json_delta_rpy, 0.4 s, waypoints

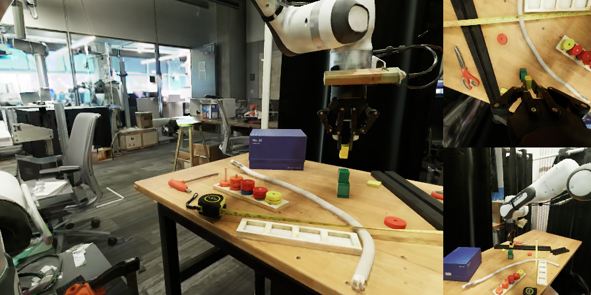R 706 -2 137, 2 0 -100, -53 85 -1, 16. Camera 78 -301 271, 61 76 -21, 78 -63 -2

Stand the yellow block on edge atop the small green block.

{"arm": {"position": {"x": 12.6, "y": 3.2, "z": -30.0}, "rotation": {"roll": -0.1, "pitch": 1.3, "yaw": 0.5}, "grip": 0.00}}
